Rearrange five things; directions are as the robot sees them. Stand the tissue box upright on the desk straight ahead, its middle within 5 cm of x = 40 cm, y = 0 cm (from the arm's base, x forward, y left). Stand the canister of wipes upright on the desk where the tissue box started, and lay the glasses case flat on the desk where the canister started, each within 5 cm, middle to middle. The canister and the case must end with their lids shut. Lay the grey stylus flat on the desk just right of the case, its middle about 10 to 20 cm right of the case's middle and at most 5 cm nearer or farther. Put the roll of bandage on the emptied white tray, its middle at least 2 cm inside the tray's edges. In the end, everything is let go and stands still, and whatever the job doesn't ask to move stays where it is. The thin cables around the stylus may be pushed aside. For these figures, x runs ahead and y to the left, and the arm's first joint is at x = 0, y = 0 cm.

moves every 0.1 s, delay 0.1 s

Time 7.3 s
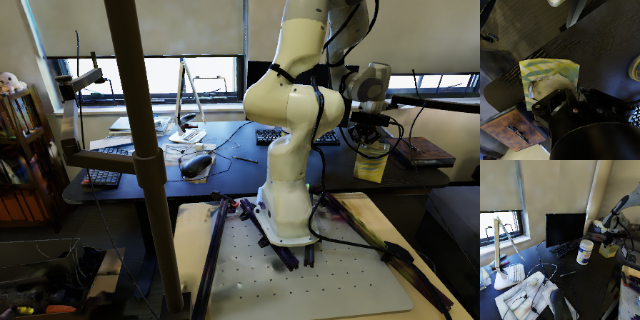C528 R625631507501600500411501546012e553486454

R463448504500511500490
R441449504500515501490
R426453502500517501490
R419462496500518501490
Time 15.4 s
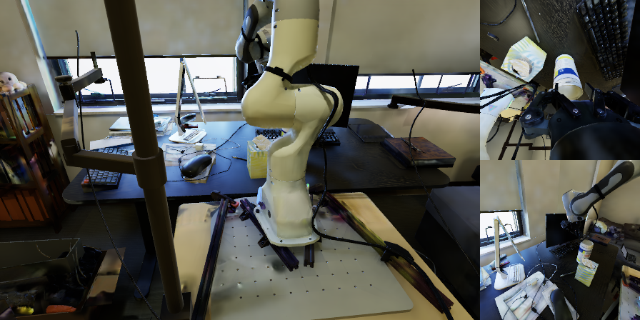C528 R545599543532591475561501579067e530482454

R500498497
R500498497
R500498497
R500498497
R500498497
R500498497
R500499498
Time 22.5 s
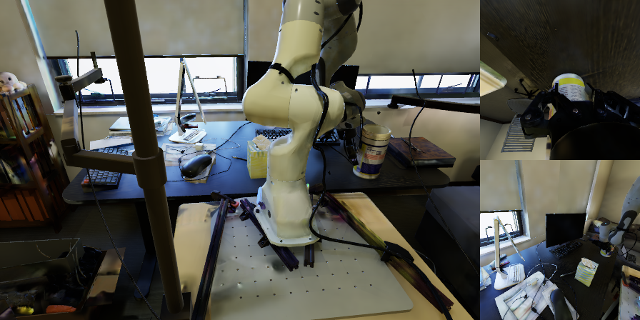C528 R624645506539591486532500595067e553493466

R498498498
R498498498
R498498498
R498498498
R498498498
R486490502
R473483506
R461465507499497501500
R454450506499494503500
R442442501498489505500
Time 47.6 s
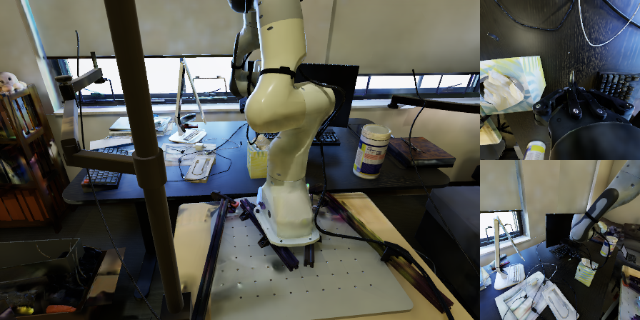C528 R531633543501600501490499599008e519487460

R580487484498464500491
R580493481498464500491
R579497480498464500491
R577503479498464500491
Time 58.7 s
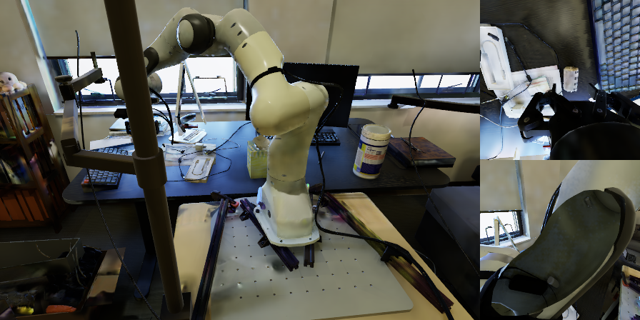C528 R391638529502600498400502509077e477518467

R492545508
R490537509502501502500
R489529511503501502500
R488526512503501502500
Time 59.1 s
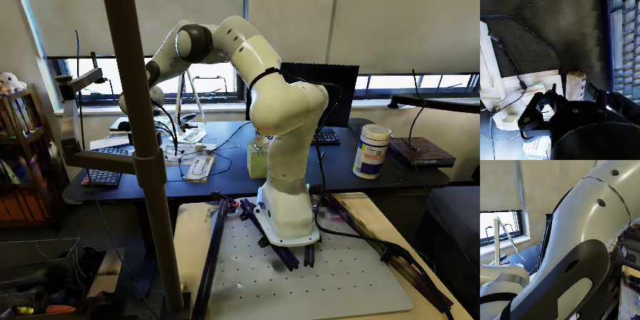C528 R392650528502600498400502508077e475524469

R488519512503501502500
R488514511503501502500
R488510511503501502500
R488509511503501502500
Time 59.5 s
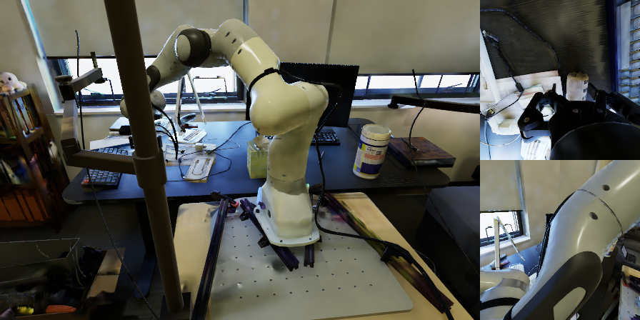C528 R392652528502600498400502508077e475526469

R489508510503501502460
R489509510503501501460
R491509508503501501460
R493507506502500501460
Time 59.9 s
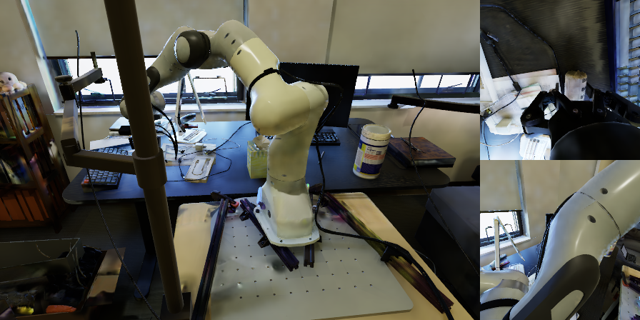C528 R390653530501600500400501509051e474528469

R496504504501500501460
R498500502500500500460
R501501501500500500460
R502501499500500500460
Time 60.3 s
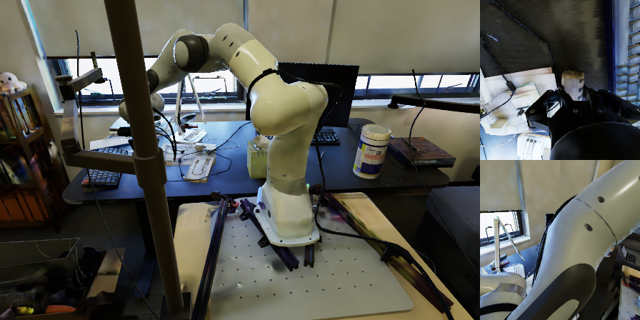C528 R388654531500600501400500509042e473530469

R502501499500500500460
R502501499
R502501499
R502500499
R502500499
R502500499
R502500499
R502500499
R502500499
R502500498
R502500498
R502500498
R502500498
R502487498
R503473498
R517457494
R531443489
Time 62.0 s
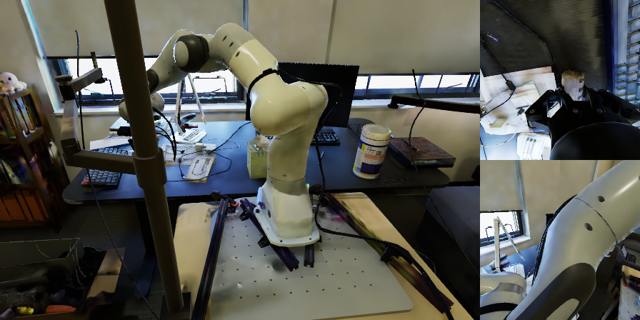C528 R388652532500600501400500509042e475526469

R554441481499501499490
R573444474
R588456467
R595465461
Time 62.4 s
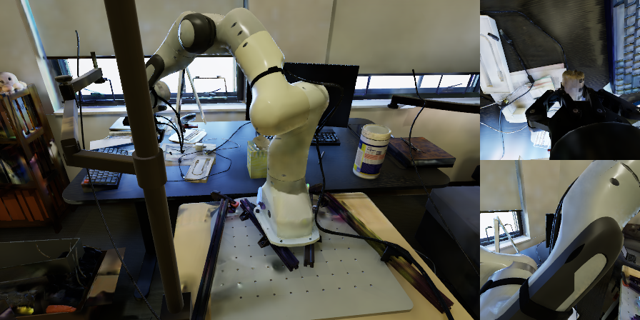C528 R406639529501600502401501512042e484510465

R597475458498499500490
R596481457
R594488457498499501490
R591494459
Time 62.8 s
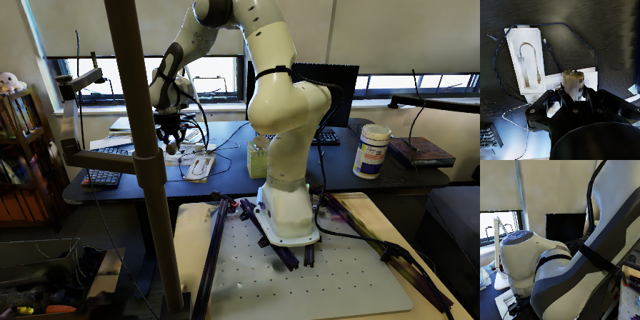C528 R430638522502600501401502512042e494497461

R579505464499500502490
R567514469
R543517477
R523518485
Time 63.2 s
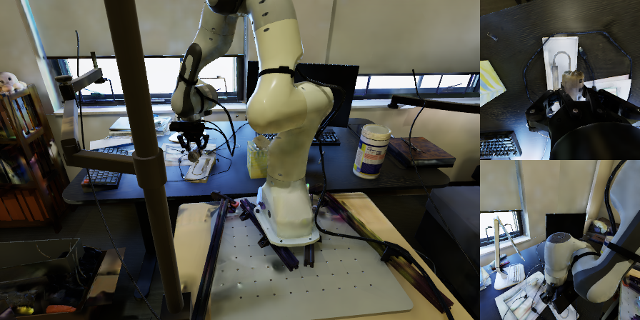C528 R452644513502600500401502514042e501491458

R508514493
R499513499
R497508502
R496503503
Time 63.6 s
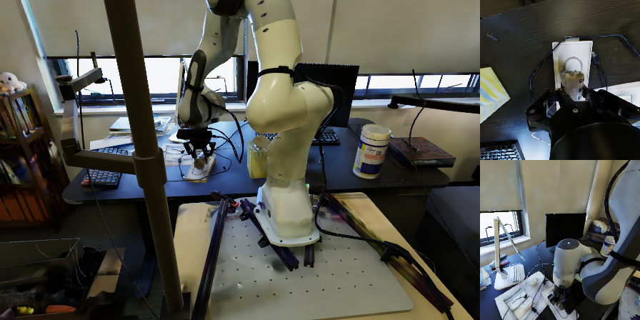C528 R455649510501600500401501514042e501492460

R496499504
R496499503
R496499503500498500528
R496499503500498500528
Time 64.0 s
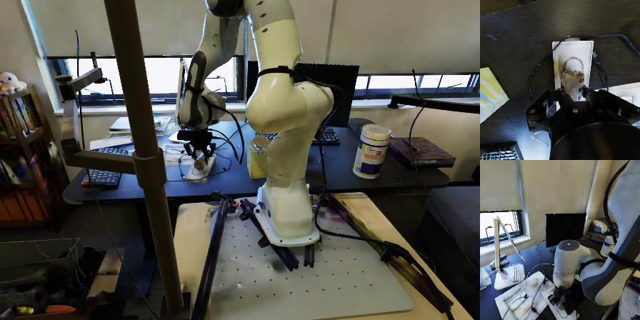C528 R455650510500600500401500513042e501492460

R496499503500499500528
R497499503500499500521
R498499502500500500512
hold
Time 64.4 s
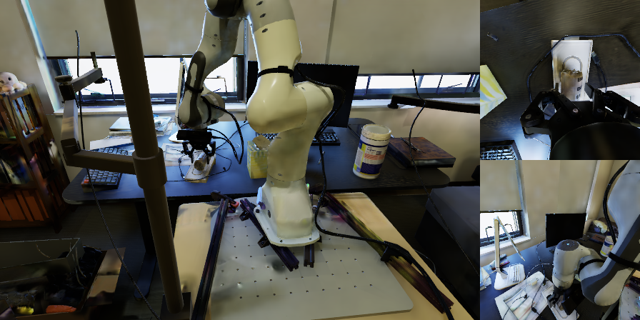C528 R454649511500600501401500512070e500493460

hold
hold
hold
hold
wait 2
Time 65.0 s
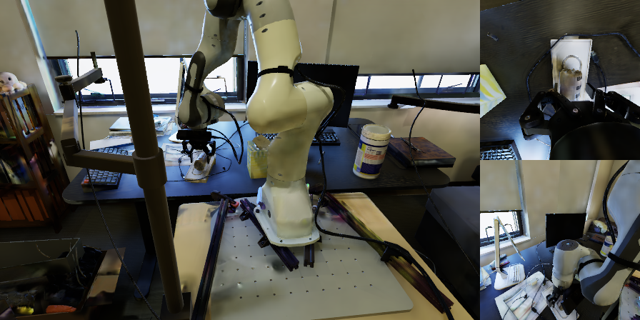C528 R454649511500600501401500512070e500493460

hold
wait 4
R500487500
R500475500
R500455499
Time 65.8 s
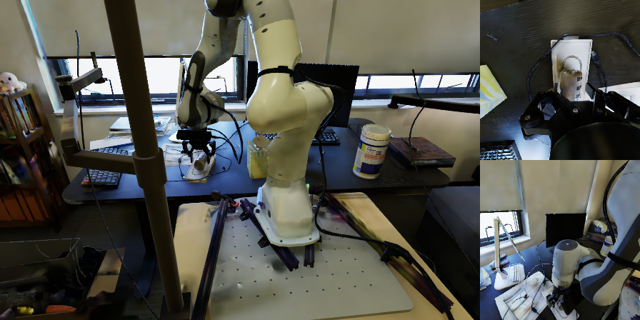C528 R454648512501600500401501513070e501491459

R501437498
R501426496
R503422495
R506433493
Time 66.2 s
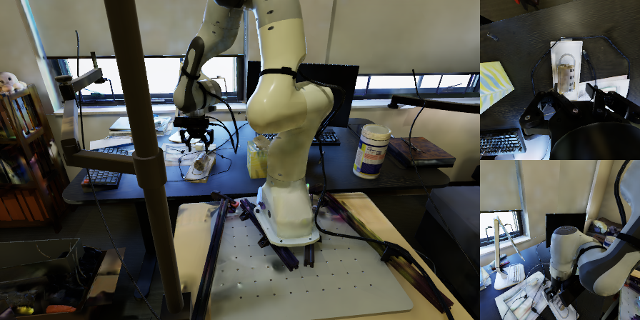C528 R452631513501600500401501513070e506485451

R509446492
R510466491
R510480492
R509492493
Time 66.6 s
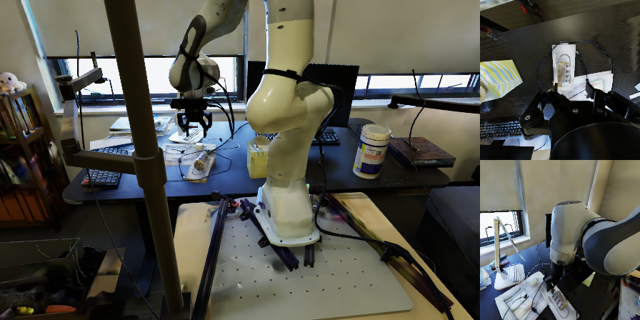C528 R452617513500600500401500512070e512479442

R508497494
R507499495
R507498495
R506498496
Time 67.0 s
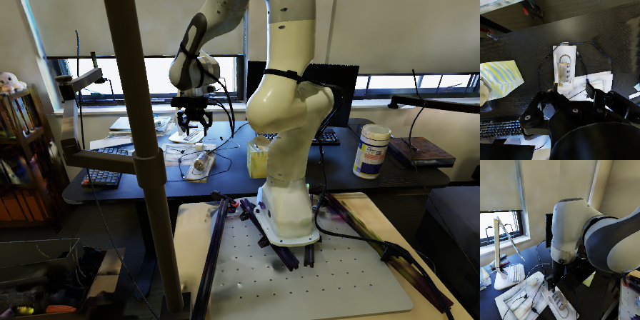C528 R453617512501600500401501512070e513479441

R506498496
R506498497
R504497498
R502498499
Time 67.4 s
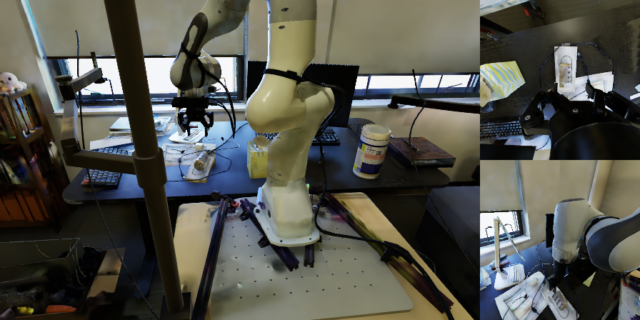C528 R454617511501600500401501512070e514478440

hold
hold
hold
R499501502
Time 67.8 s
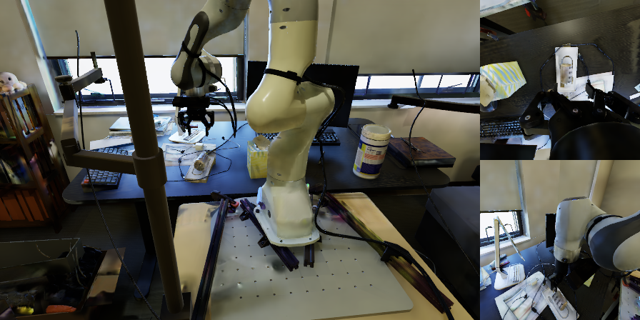C528 R454616511501600500401501512070e514478439

R499501502
R499501502
R499501501
hold
hold
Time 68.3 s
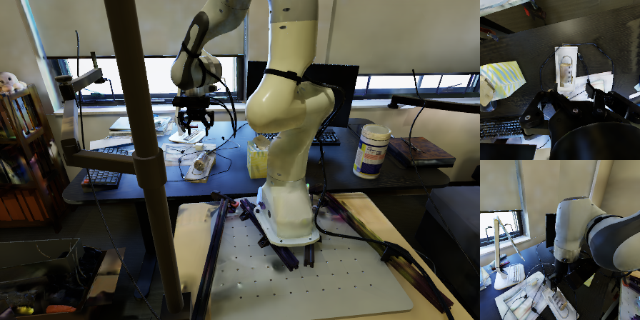C528 R454616511500600501401500512070e514478439

hold
hold
hold
hold
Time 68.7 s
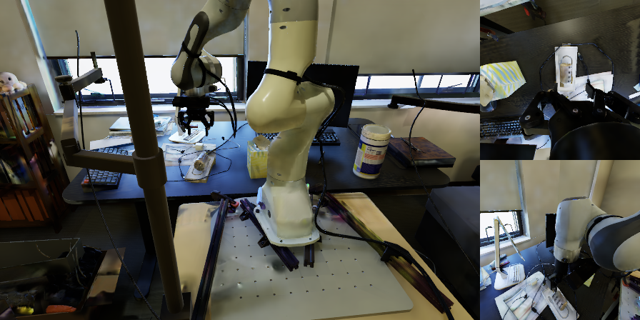C528 R454616511500600501401500512070e514478439

hold
hold
hold
hold
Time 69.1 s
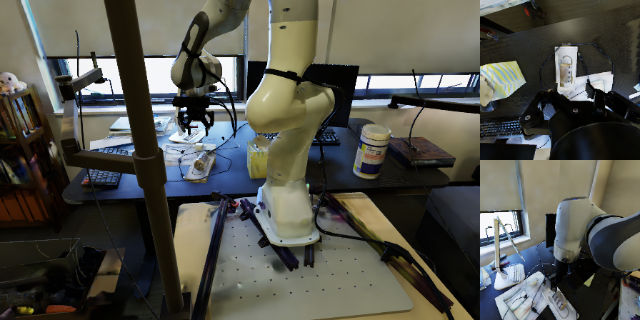C528 R454616511500600501401500512070e514478439

hold
hold
hold
hold
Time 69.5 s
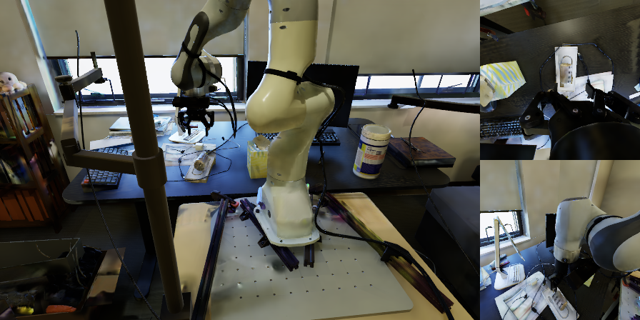C528 R454617511500600500401500512070e514478439

done
